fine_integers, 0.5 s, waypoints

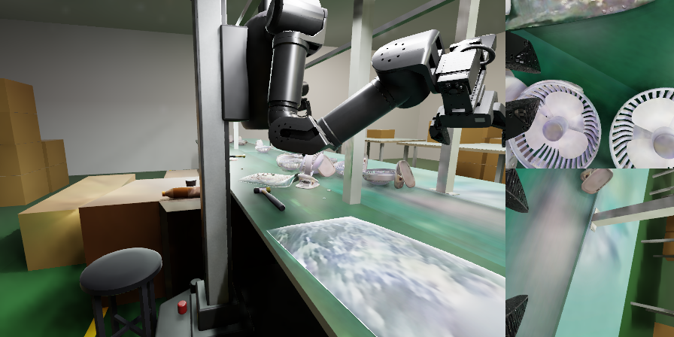R 378 -437 210, 75 32 -58, 39 -92 0, 92. L 324 297 106, 10 -11 -99, 88 48 4, 29. Camera -282 -860 264, 26 95 -18, 96 -26 -1
37760,-43731,20989,-25884,-5289,-13377,9240,32416,29665,10616,15383,25741,-578,2886

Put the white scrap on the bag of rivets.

37760,-43731,20989,-25884,-5289,-13377,9240,33655,21394,16295,15004,26241,183,3024
